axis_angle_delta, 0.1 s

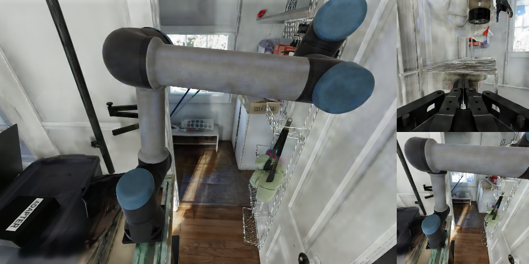R 610 224 650, 51 86 -8, -86 51 0, 1. Camera 175 -376 655, 6 85 -53, 100 -7 0

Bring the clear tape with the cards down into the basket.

position: 1.5 1.9 -0.1; rotation: 0.00 0.05 1.00 2.4; gripper: 0.0
